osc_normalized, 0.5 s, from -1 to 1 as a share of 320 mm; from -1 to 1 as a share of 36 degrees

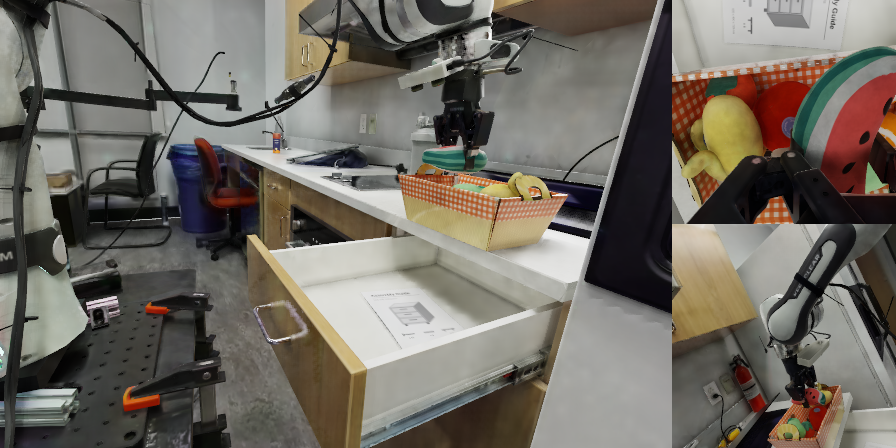R 690 45 338, 11 -3 -99, 4 100 -3, 50. Camera 220 -471 388, 37 89 -27, 93 -37 5

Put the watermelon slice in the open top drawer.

[-0.398, -0.089, -0.073, -0.033, -0.138, 0.073, 0.79]
